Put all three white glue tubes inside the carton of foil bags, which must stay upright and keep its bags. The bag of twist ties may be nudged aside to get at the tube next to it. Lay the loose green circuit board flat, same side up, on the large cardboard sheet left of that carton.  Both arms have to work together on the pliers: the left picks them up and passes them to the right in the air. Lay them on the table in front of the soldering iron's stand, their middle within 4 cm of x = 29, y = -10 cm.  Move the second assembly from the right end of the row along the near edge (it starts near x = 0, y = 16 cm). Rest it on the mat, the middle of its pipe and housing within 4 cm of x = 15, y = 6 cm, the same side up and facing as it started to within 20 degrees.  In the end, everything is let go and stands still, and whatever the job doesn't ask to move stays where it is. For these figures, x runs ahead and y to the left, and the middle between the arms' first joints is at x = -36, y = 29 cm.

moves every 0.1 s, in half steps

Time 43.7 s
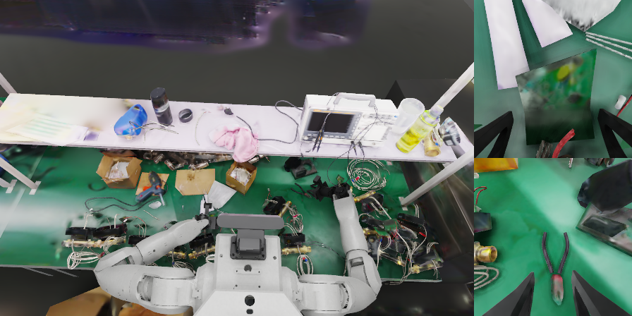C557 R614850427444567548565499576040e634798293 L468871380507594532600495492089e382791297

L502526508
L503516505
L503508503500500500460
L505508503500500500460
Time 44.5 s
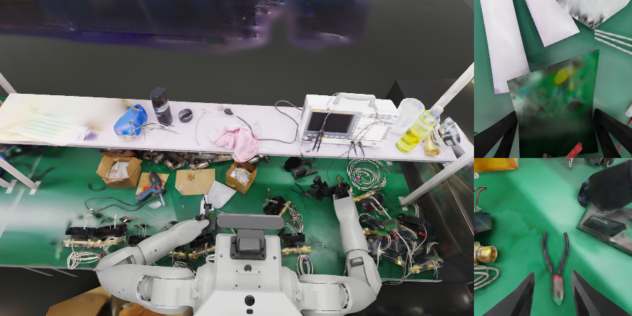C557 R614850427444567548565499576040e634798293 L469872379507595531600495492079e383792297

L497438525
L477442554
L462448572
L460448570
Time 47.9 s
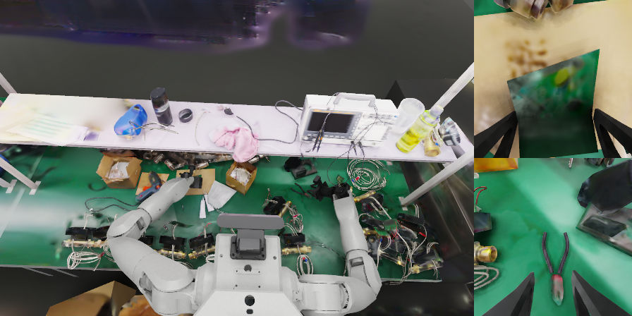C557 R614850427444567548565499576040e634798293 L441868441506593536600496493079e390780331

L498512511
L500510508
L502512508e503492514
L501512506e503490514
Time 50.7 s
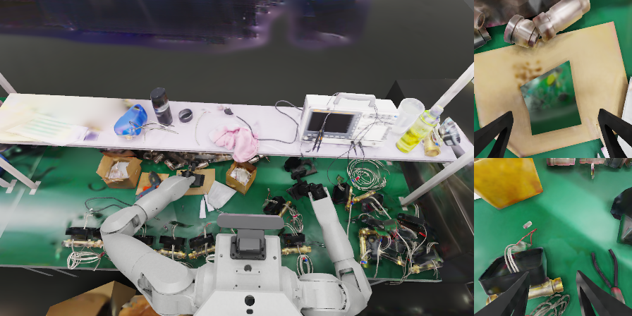C557 R580833418457577547580508560049e627805287 L443856443507588546598501482089e384771331

R455498483500506498500e554460503 L441458472513514501500
R464498477497504497500 L429468466509510502500
R481488488500506492500 L439460464509512496500
R476482493503504493500 L448458466509512496500
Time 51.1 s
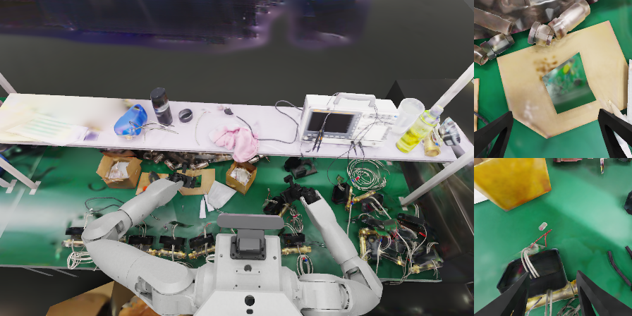C557 R572834413460579547583508556049e635798287 L433848437513584552596502473089e373763322

R462490486502502498500 L441460466508510498500
R462496484500506498500 L441458464507512496500
R459500480e517482513 L446456467509512496500
R451500474499502496500e511488512 L442452470508510498500
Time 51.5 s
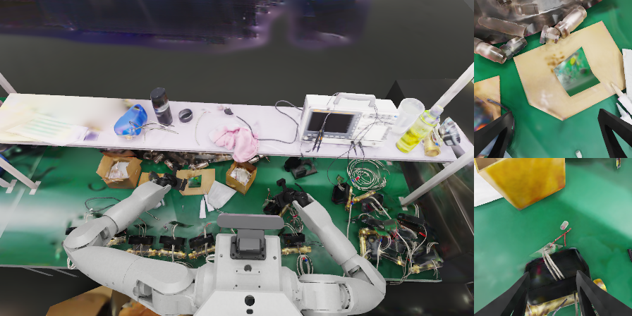C557 R563835407463580547584508553049e638796289 L423839431521580556593501464089e364754313

R455494481503508493500 L447450471508512498500
R440496476503506495500 L467468481504508499500
R429506466502504498500 L480488494
R431508466500504500500 L496496499
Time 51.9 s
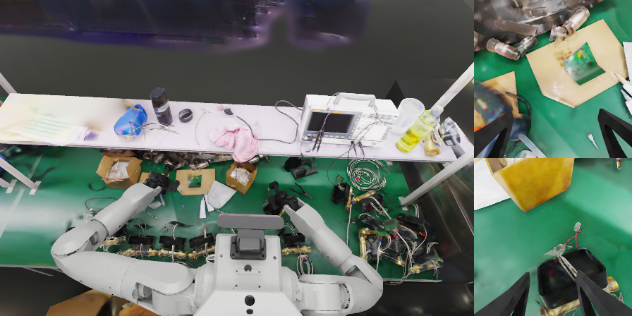C557 R553835403470581551587503548049e635798290 L416834428523579557592502461089e360748307

R434508469502504498500e474522504 L508500498
R434514467501506496500e470524504 L506500499
R436512469
R435504475502504502500
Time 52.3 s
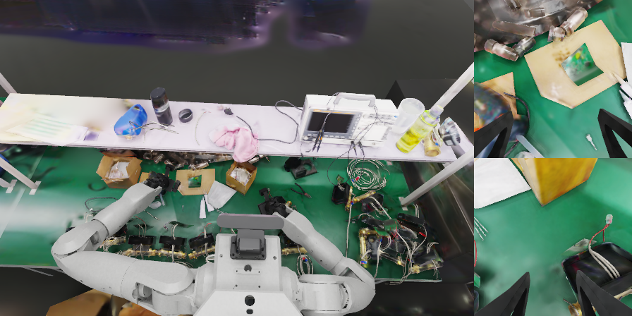C557 R542838396474582551589500545049e630802289 L416834428523579557592501460089e360749307

R438506479502508498500
R429514472500506498500e465522516
R421518466498502502500e472516520
R432510480500504502500
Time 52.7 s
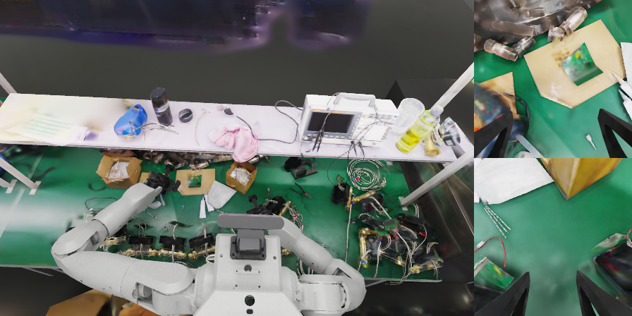C557 R529843389477583551591499542049e622808290 L417834428523579557592501460089e360749307

R447498501505510497500
R426508487e448526517
R420516480498504502500e451522519
R430514489
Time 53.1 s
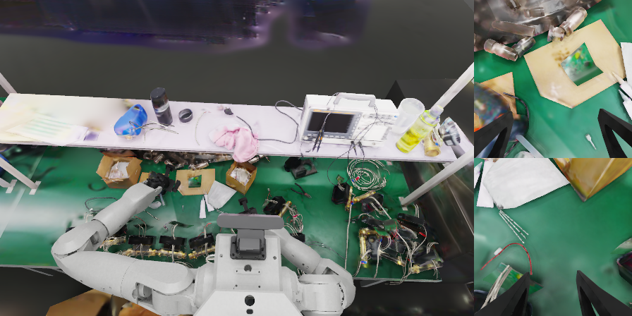C557 R516846386480583552592498538049e612813292 L417834428523579557592501460089e360749307

R442508504502508502500
R428508499501506504500
R422514490499504504500
R423514494499504504500
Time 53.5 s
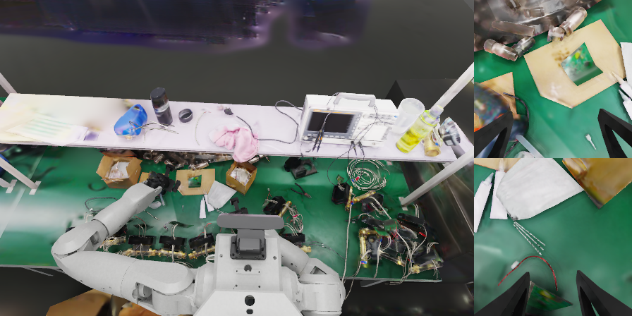C557 R504847387481582554594499534049e600818292 L417834428523579557592501460089e360749307

R428514499499506504500e404534472
R425520494495506505500
R423520492495504505500
R427516502497504507500
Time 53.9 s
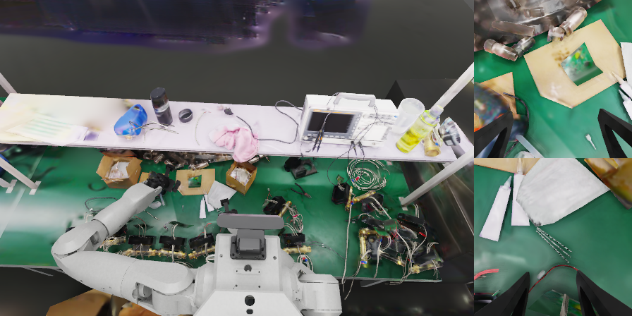C557 R491851386481583553595502531049e583823288 L417834428523579557592501460089e360749307

R430514507499506506500
R428516509499504506500
R427512512497504507500
R430510517497504507500e422504498
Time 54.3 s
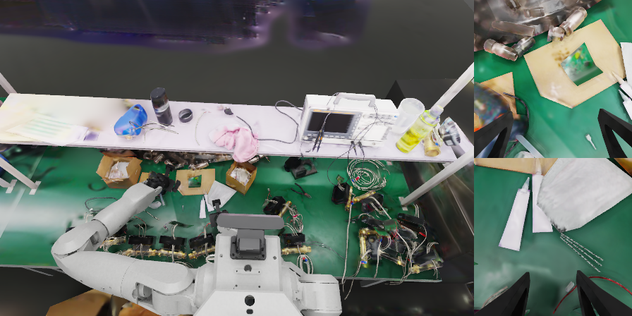C557 R479856387480583552596506528049e572824289 L417834428523579557592501460089e360749307

R429508520500504508500e419502495
R451504509499502506500
R455508501497502507500
R461512508497502505500
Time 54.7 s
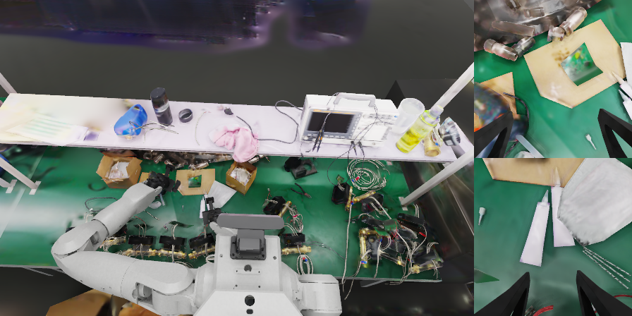C557 R469857390478582552596510526049e562824290 L417834428523579557592501460089e360749307

R464514512499502504500
R469502509e466498495
R476494511501502504500e466498495
R475498507
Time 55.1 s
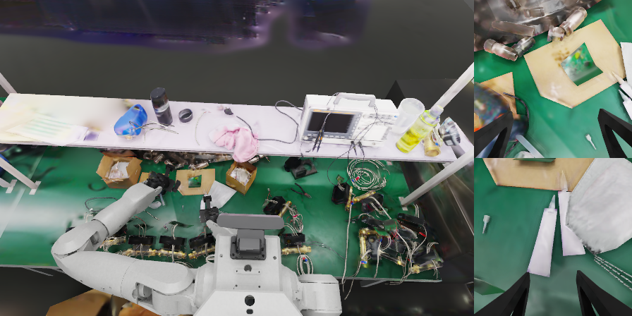C557 R465858392476581553596512524049e556824290 L417834428523579557592501460089e360749307

R474504504
R478506503498500502500
R480502504
R481500506
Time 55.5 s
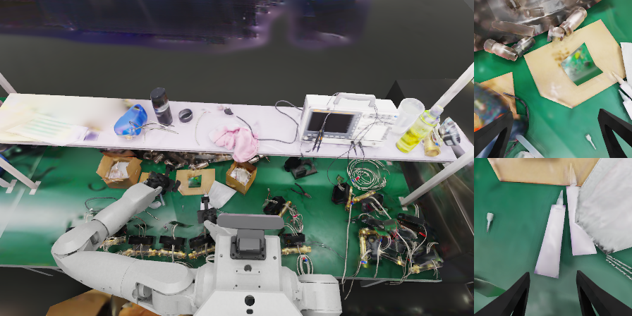C557 R462860392476582551596513524049e554823290 L417834428523579557592501460089e360749307

R481498508501500504500
R483496506
R491496504
R493498504
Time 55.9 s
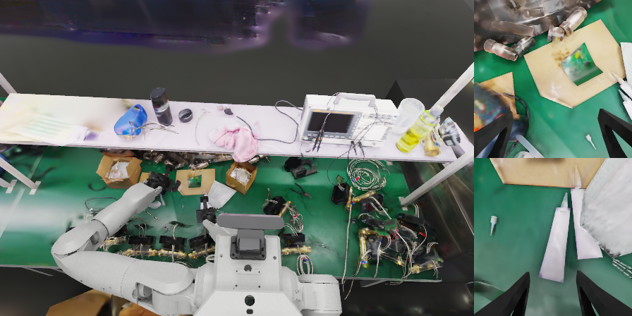C557 R460860393475582551596515524049e553823291 L417834428523579557592501460089e360749307

R494498501
R494496501
R494494501
R494496501
R494496501
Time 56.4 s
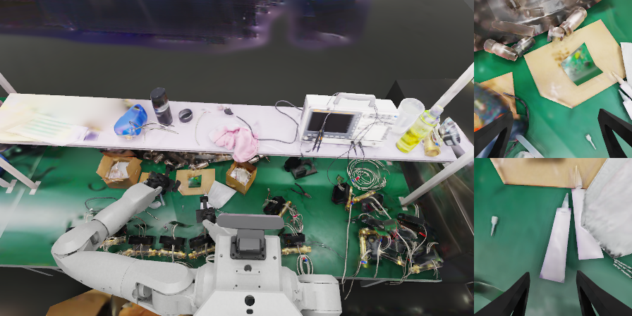C557 R459860393474582552596515524049e552823291 L417834428523579557592501460089e360749307

R496498501
hold
hold
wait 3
R496514509505504497500
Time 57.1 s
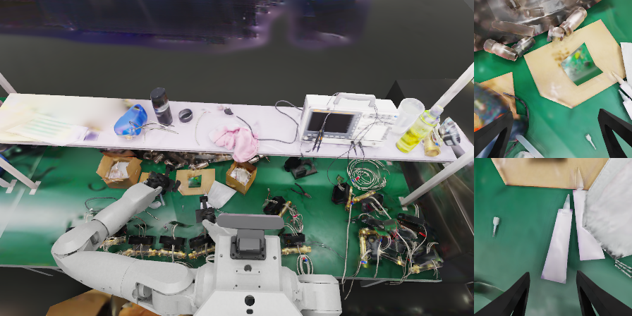C557 R459860393475581553596515523049e552823292 L417834428523579557592501460089e360749307

R492526518513506495500
R487538517513506495500
R496526511507504496500e496498509 Le500500498
R499526513505504497500e491498506
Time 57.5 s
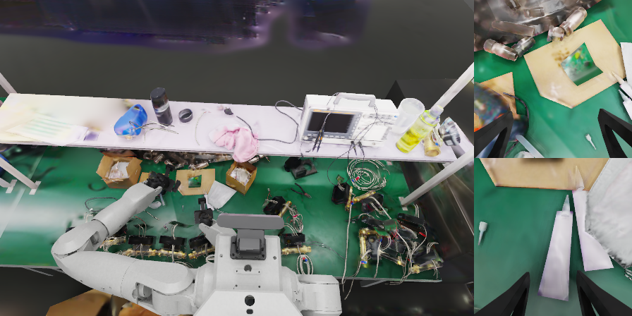C557 R457867396479578559597510521049e551822293 L417834428523579557592501460089e360749307

R497530513506502499500
R496540509
R500532502
R503518503
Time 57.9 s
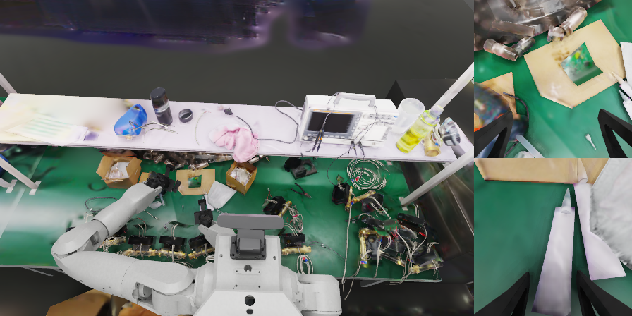C557 R457873397480577561597509520049e550822294 L417834428523579557592501460089e360749307

R500506502500500498460e490500492
R500504502500500500460e490500492
R498504498500502500465
R501508496500502500466
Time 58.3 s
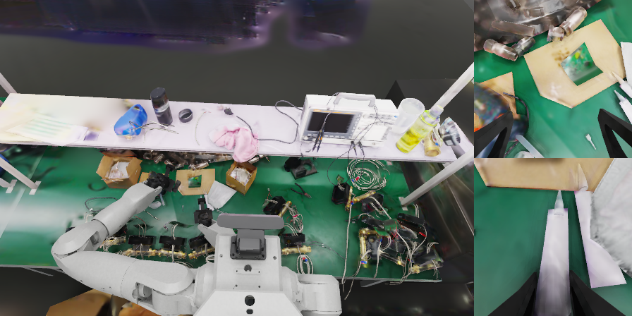C557 R456872399480576562597509521034e549822294 L417834428523579556592501460089e360749307

R501506496498500500467e510500506 Le500498500
R503472497498500500467
R503442497
R525418519504500499490
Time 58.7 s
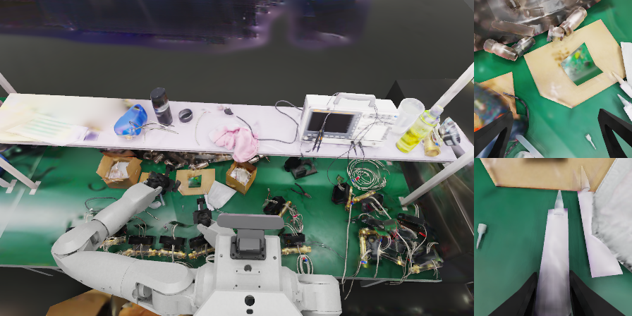C557 R456866397479577561597509521034e550822294 L417834428523579556592501460089e360749307

R543410536508502500490
R562416548510502500490e525504501
R573424554508502500490e528502504
R572430550508502500490
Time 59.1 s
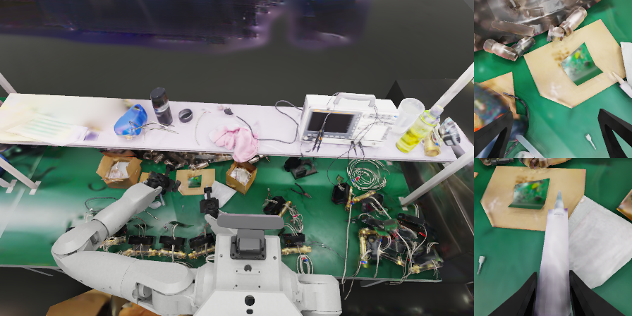C557 R467849407480573566598508520034e554822296 L417834428523579556592501460089e360748307

R569434544508500498490
R572438548506500499490
R578432559506502501490
R581430560508502498490
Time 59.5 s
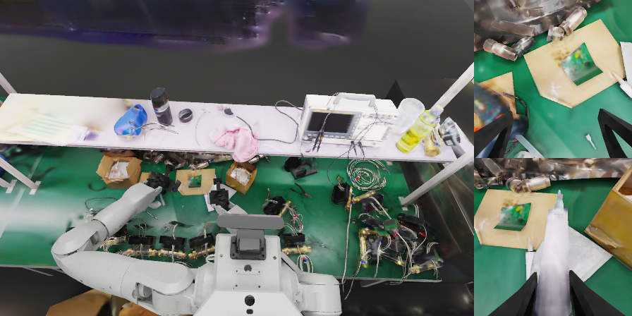C557 R481837417481570568598507520034e561822300 L417834428523579556592501460089e360748307

R577434555508500498490
R567444547506500501490
R565450543
R538472525
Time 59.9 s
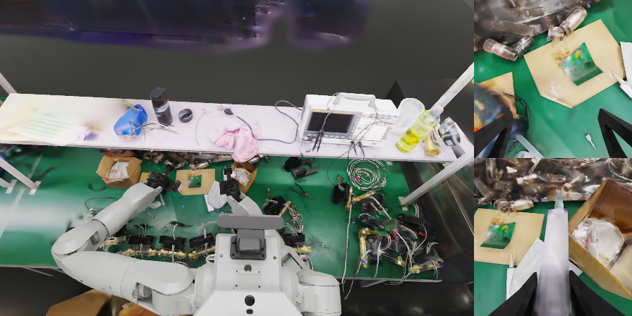C557 R493827426481568571598507520034e568820305 L417834428523579556592501460089e360748307

R514488507
hold
R499500496
hold
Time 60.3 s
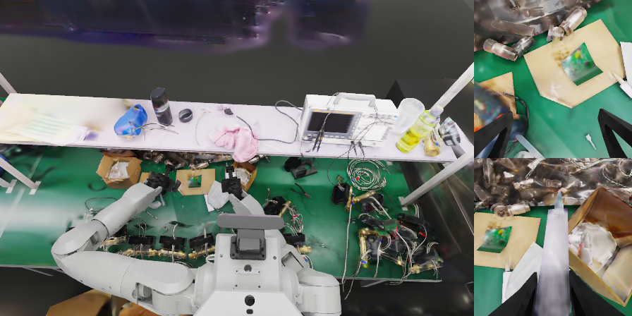C557 R495825427481567571598506520034e569820307 L417834428523579556592501460089e360748307

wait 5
R517506513496500499490
R534512525487500499490
R549512538484502499490
R555510545485504497490
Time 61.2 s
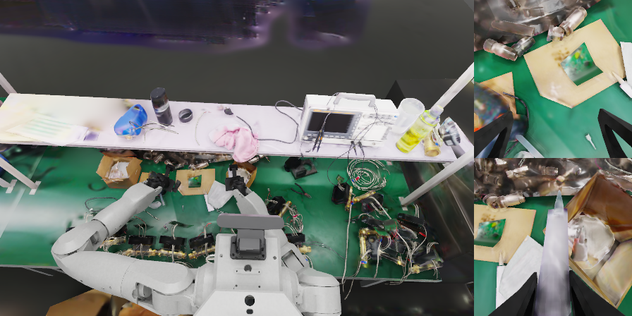C557 R500829430480574564598509520034e570819310 L417834428523579556592501460089e360748307

R551508544485502497490e550472563
R550508542484500499490e571462573
R564510552485502495490
R572512558484504493490
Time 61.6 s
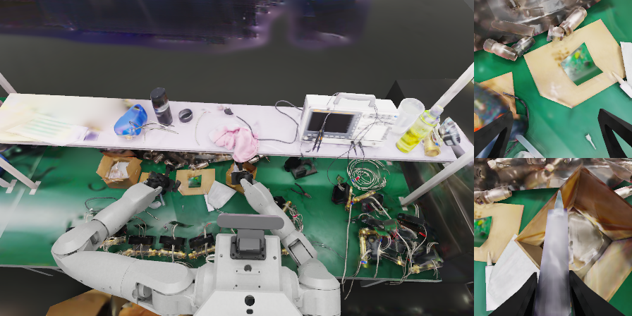C557 R508832437480582553598512519034e580812322 L417834428523579556592501460089e360748307

R545528546476500493490e559438585
R525538542472498492490e549428594
R523542542471498490490e533424595
R521542542469500490490e521420596
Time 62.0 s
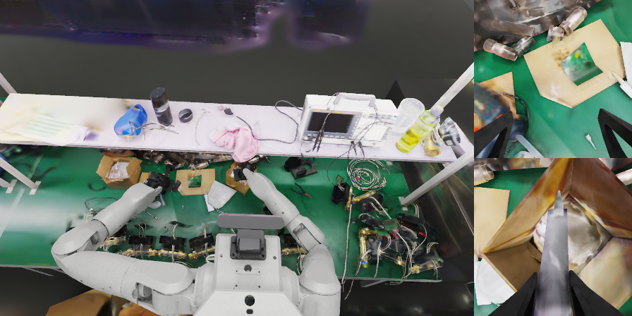C557 R510840441481591536597512520034e587801337 L417834428523579556592501460089e360748307

R515544532469500490490e513422587
R518542529472500492490e507422580
R518522525484502493490e510440557
R519506520495502495490e516456535
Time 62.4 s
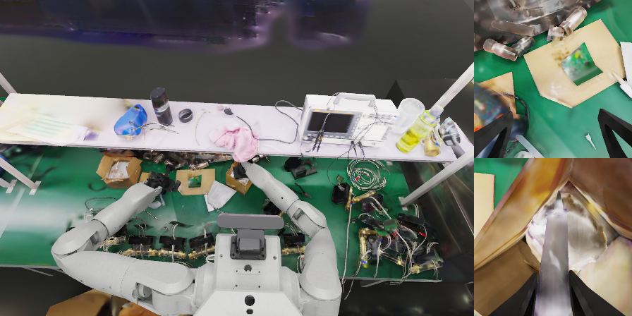C557 R511846444484596522598511519033e589790349 L417834428523579556592501460089e360748307

R515502513502502498514
R512502508502502500514
R509480502511504502513e539476508
R508460498523504503500e562470505
